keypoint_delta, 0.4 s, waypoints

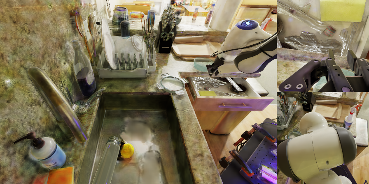R 476 470 678, 14 93 34, -99 15 -1, 30. Camera 665, 2 68 73, 100 -3 0

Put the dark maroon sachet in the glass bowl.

R499544500521501482511491531
